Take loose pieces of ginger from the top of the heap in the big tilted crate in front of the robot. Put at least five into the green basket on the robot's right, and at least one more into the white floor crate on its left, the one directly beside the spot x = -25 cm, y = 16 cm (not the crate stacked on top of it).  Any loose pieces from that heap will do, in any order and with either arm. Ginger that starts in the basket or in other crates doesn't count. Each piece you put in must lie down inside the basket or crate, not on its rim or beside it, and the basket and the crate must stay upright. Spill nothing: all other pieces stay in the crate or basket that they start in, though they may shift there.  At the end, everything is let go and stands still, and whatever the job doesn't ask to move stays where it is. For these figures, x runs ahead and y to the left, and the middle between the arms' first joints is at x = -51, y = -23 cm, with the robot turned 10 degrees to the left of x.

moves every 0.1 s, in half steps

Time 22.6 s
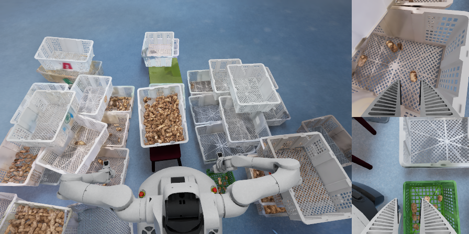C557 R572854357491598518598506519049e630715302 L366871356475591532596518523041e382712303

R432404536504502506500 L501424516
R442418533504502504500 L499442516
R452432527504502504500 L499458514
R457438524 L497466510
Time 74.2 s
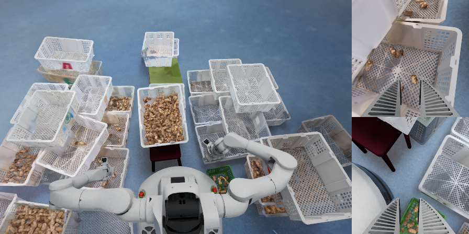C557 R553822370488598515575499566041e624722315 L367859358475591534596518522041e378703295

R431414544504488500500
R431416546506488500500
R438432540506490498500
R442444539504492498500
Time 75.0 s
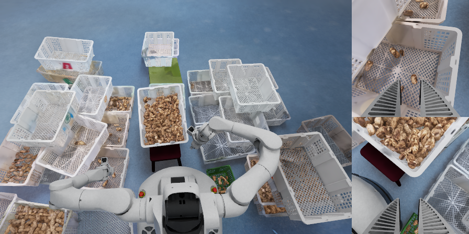C557 R528802383487598518567496574041e608711339 L367859358475591534596518522041e378703295

R432482532502492500500
R434488532502494500500e445464543
R432494530502494500500e444462541
R429486542506492500500
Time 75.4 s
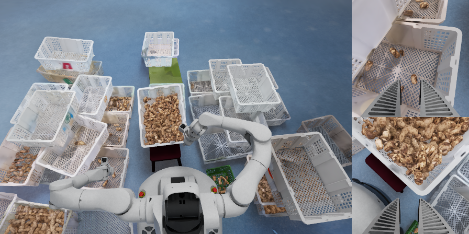C557 R515801389486597518564495577041e597707347 L367859358475591534596518522041e378703295

R432492538504492500500
R434498534502494500500
R434500530502494500500
R434504526500492500500e432488524
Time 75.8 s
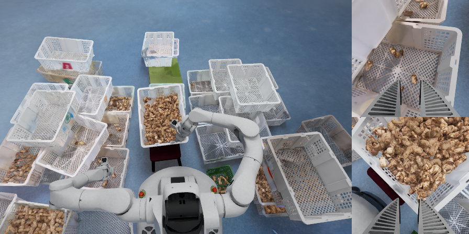C557 R502801396485597519561494579041e585706352 L367859358475591534596518522041e378703295

R434504526500492500500e431486520
R434496534502492500500
R436498532502492498500
R434500528502492498500
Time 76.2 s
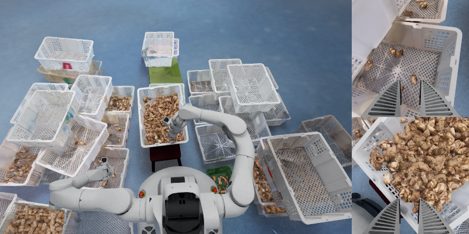C557 R489801402484597519557493582041e571705355 L367859358475591534596518522041e378703295

R434504524500494500500
R437504522500494500500
R461504514e452484501
R465504510e458480500
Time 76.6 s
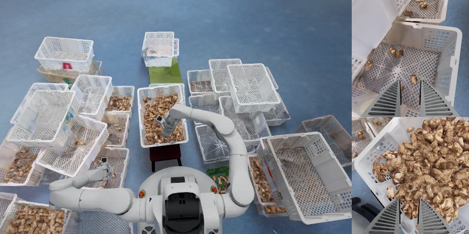C557 R480803406484597518554494584041e559705356 L367859358475591534596518522041e378703295

R461494522502498500500
R459496522
R475500515502496500500
R485506509
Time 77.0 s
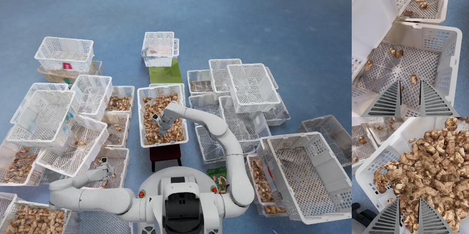C557 R473803409482597519553493585041e551704355 L367859358475591534596518522041e378703295

R490512507
R490514505500498498500e480490497
R492512506e484486497
R483496509502496502500
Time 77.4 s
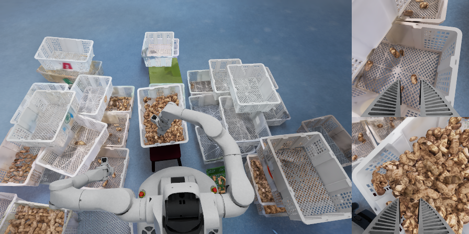C557 R471806410483597519551493585041e548704355 L367859358475591534596518522041e378703295

R487498509
R493502510
R493504510
R496504506
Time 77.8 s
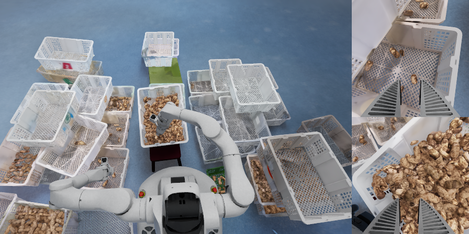C557 R469806411482597519551492586041e546704354 L367859358475591534596518522041e378703295

hold
Re498490500
Re498490500
R496492504
